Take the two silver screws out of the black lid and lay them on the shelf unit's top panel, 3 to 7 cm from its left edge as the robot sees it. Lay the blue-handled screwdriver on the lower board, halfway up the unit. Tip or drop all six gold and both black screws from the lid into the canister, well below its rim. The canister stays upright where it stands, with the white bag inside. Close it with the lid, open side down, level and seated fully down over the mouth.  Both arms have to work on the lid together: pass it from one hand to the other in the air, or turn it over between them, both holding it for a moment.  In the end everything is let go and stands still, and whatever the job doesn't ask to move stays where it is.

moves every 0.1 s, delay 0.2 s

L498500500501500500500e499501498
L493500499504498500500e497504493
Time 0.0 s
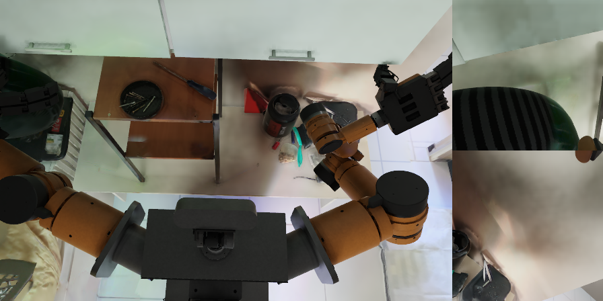C569 R632692387502538592400499503150e614770350 L357692371502563577587461529151e305724338

L486499497507496499500e493507485
L480498494511495500500e490509477
L474497490514494501500e489510471
L471493485517492502500e488510461
L469490480519490505500e489508453
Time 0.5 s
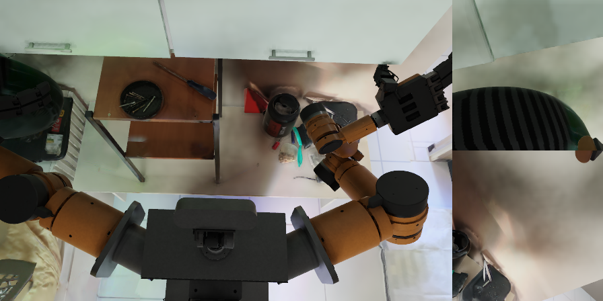C569 R632692387502538592400499503150e614770350 L350691370497551586585456528151e302727329

L468484474522489507500e491505448
L471480467523487511500e494501443
L477474460524487515500e498495441
L486468455525488519500e503489439
L498464451525488524500e508483438
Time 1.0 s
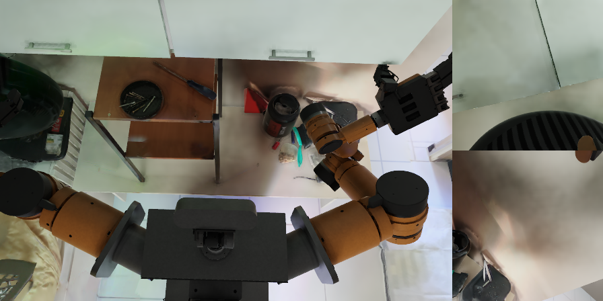C569 R632692387502538592400499503150e614770350 L333682356475507597586456526151e296729303

L511461449523489527500e513477439
L526460451522491530500e518473444
L539464454520493534500e522470448
L551469458517495536500e526467453
L559476465514496535500e529466459
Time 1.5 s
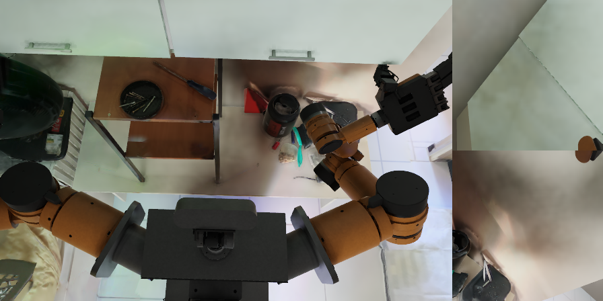C569 R632692387502538592400499503150e614770350 L338660329471446579596489527151e301718271

L564484471512498535500e530468465
L565492478509500533500e530470472
L560499484506500530500e528473477
L553505488505501527500e525477483
L544507492503502522500e521482487
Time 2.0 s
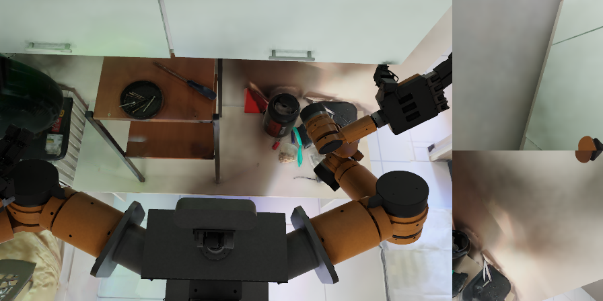C569 R632692387502538592400499503150e614770350 L371650311516421559584542534151e315702250

L531507495502501516500e516487491
L517505497501500508500e508493496
L506502499e503497499
hold
hold
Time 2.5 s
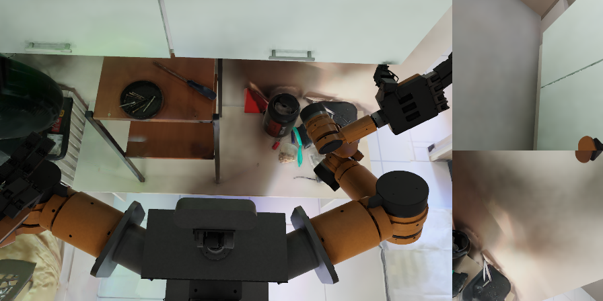C569 R632692387502538592400499503150e614770350 L388653306540426554569563536151e324694245

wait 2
L501501502500502503460
L502501503501503506460
L505502506502505511474
L507503508503508516474
L508504511503510521500
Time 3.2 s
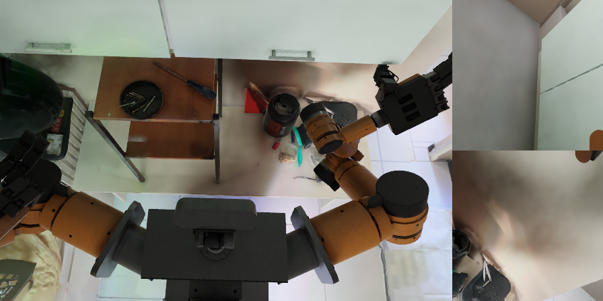C569 R632692387502538592400499503150e614770350 L389653307548429551565568534099e322693246

L510505513504512525500
L511505514504512526500
L510505514504512526500
L510504515504512525500
L510504515504512524500
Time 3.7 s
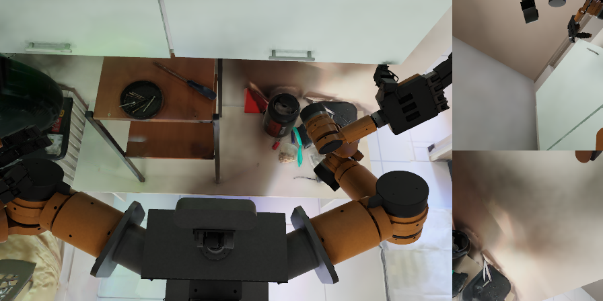C569 R632692387502538592400499503150e614770350 L395656313585456530535589531086e318685255

L511505514504512525500
L511505515504512526500
L512505516504513526500
L513506516504513526500
L513508516504512527500
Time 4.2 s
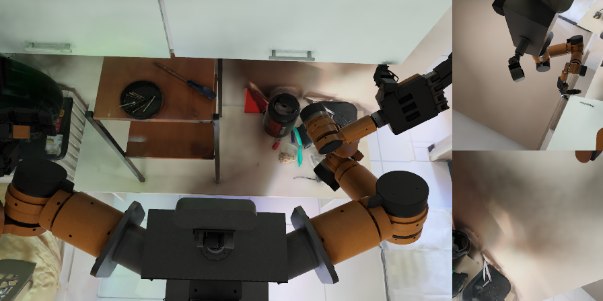C569 R632692387502538592400499503150e614770350 L402659321600504503496593537086e319674264

L514508516505512527500
L515509517505513527500
L516511517504513527500
L517513517504512527500
L517514518504513527500
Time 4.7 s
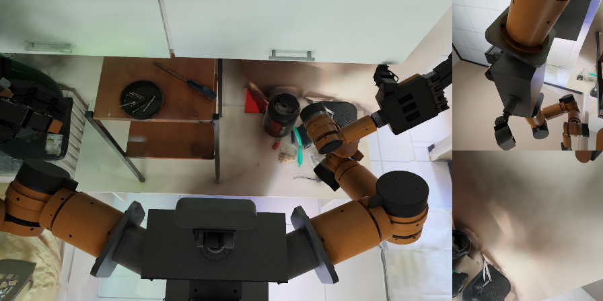C569 R632692387502538592400499503150e614770350 L410664329581555482461575554086e327661271

L518516519505513527500
L519518519505513527500
L520521519504513528500
L521523520504512527500
L521523520505513527500
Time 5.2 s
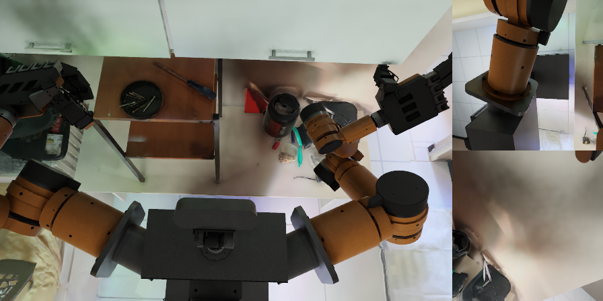C569 R632692387502538592400499503150e614770350 L419671338541588475446545572086e339651278

L521524520505513527500
L518521517504511523500
L515518514503509520500
L512514511502507515500
L510511508502506512500
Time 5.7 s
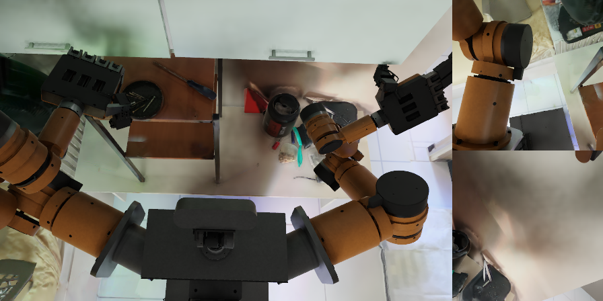C569 R632692387502538592400499503150e614770350 L431684349483597484454506588086e358643285

L507507506501504509500
L505506504501503506500
L502503502501501503500
hold
hold
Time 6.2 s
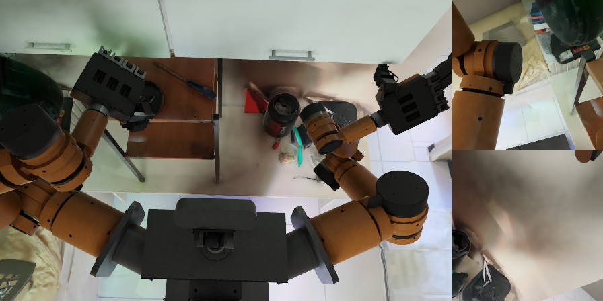C569 R632692387502538592400499503150e614770350 L435689352464593490461495592086e366641287

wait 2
L501504500
L502509500
L504516500
L505522500
L503519500
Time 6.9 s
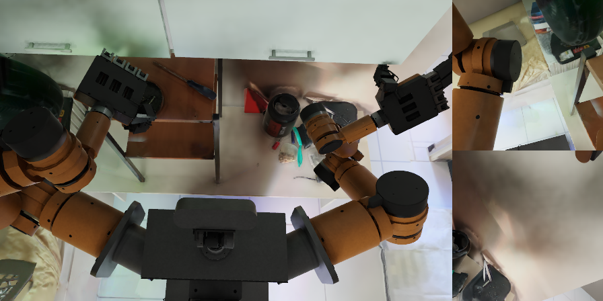C569 R632692387502538592400499503150e614770350 L436692352464593490461495592086e367641287

L502514500
L501510500
L500507500
L498504499
L496501497
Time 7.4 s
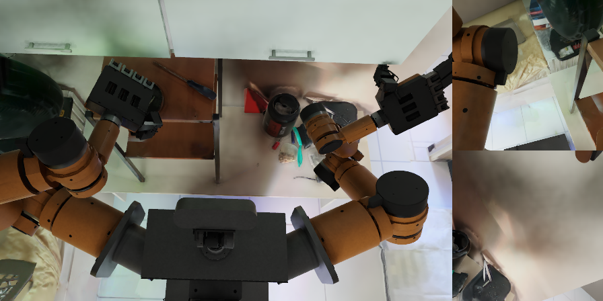C569 R632692387502538592400499503150e614770350 L438701352464593490461495592086e370641286

L497499496498500502500
L497498496497500504500
L500495499
L502491501
L499486502501499498500
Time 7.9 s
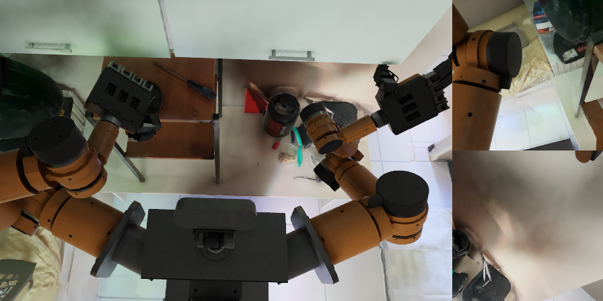C569 R632692387502538592400499503150e614770350 L436700351460591488461495592086e370641286

L496482503503497496500
L492488509507492490500
L488497514510489485500
L485500515511488485500
L485500516511488484500
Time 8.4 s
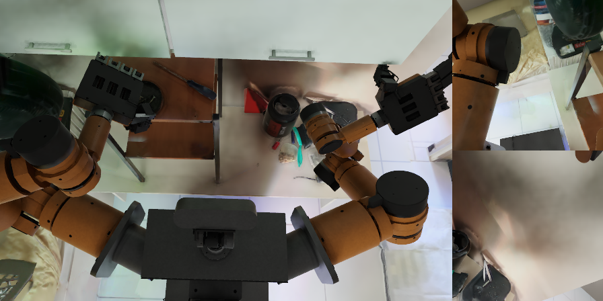C569 R632692387502538592400499503150e614770350 L434694354473596491453495588086e368642283

L488500513509490487500
L489500510507492491500
L493500507504495494500
L496500504502497497500
L498500502
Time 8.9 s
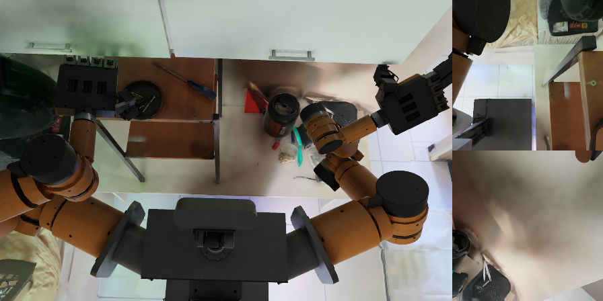C569 R632692387502538592400499503150e614770350 L428694361500600504436497577086e367645273

hold
hold
hold
L499504500501501500460
L498507500501501500460
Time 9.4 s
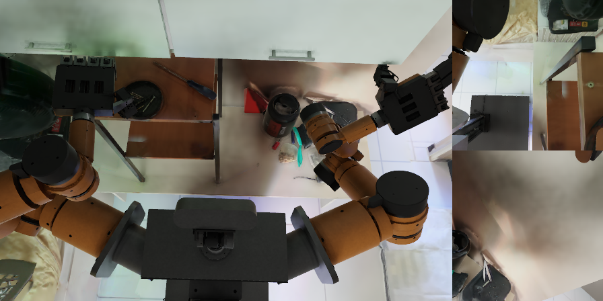C569 R632692387502538592400499503150e614770350 L428694362501600505434497575086e367646272

L498511500500501500478
L498515500500502500477
L498512500
L499508501
L501507502
